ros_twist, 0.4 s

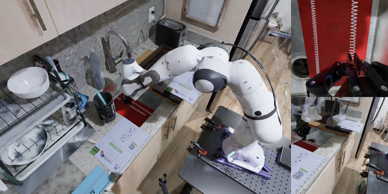R 677 124 120, 0 9 -100, 2 100 9, 10. Camera 157 654 1074, 38 -52 -77, -81 -59 0

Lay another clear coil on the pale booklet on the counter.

twist: {linear: {x: -0.116, y: 0.090, z: 0.161}, angular: {x: 0.09, y: 0.15, z: -1.27}}
gripper: {position: 0.000}
